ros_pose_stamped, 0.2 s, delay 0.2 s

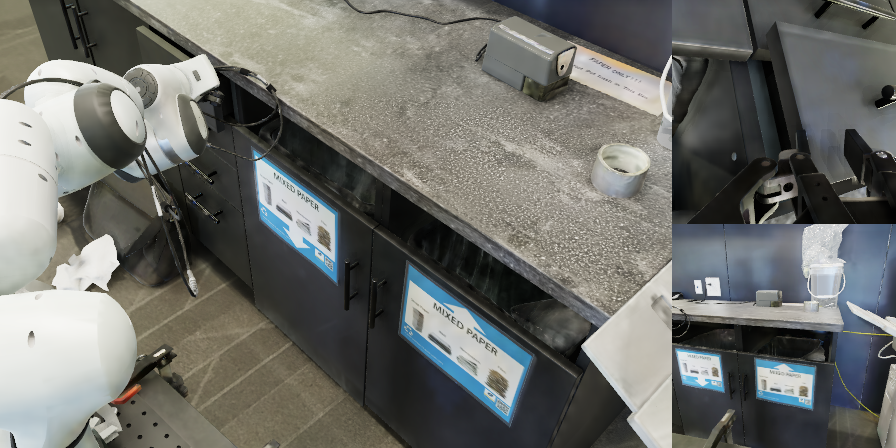R 670 623 -71, 68 48 -56, -45 87 20, 32. Camera -28 -452 752, 51 50 -70, 70 -72 0
pose: {position: {x: 0.6699, y: 0.6231, z: -0.0705}, orientation: {x: -0.163, y: 0.867, z: 0.198, w: 0.427}}
gripper: {position: 0.0324}

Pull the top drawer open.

pose: {position: {x: 0.6762, y: 0.6234, z: -0.0745}, orientation: {x: -0.161, y: 0.864, z: 0.203, w: 0.431}}
gripper: {position: 0.0419}
